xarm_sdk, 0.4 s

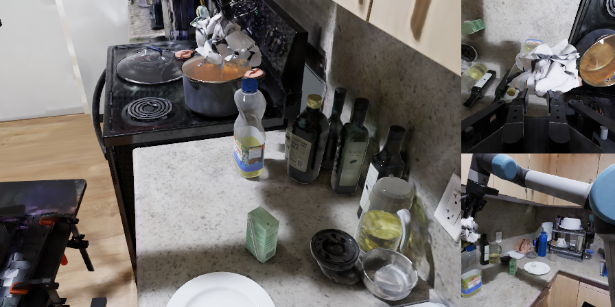R 643 217 447, 36 5 -93, -29 96 -6, 28. Camera 578 -691 719, 7 80 -60, 100 -9 0
arm.set_servo_cartesian([642.9, 217.4, 447.5, -176.6, 21.3, -162.2])
arm.set_gripper_position(277)

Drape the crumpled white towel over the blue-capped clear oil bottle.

arm.set_servo_cartesian([679.2, 208.8, 434.4, -180.4, 24.9, -180.2])
arm.set_gripper_position(4)
